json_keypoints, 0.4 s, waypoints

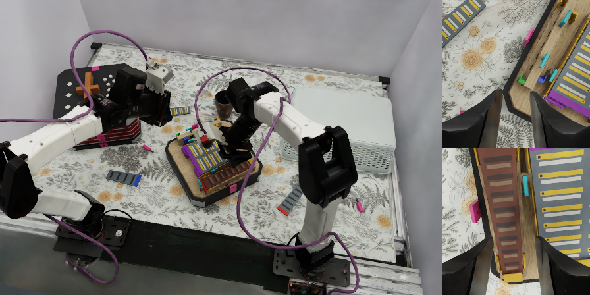R 225 -47 132, -26 45 -86, 85 52 2, 37. L 309 152 187, 71 -38 -59, -40 -91 9, 24. Camera -328 -114 988, 56 9 -82, 17 -98 1
{"right": {"points": [256.6, -101.1, 234.9, 201.1, -62.4, 131.7, 249.6, -32.5, 132.6]}, "left": {"points": [223.6, 197.3, 258.7, 300.1, 132.2, 189.4, 317.7, 172.0, 185.3]}}

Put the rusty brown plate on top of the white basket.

{"right": {"points": [253.7, -97.7, 237.5, 194.1, -68.4, 133.4, 239.6, -32.3, 133.7]}, "left": {"points": [225.4, 196.5, 269.0, 305.2, 132.8, 202.3, 321.7, 173.2, 197.8]}}
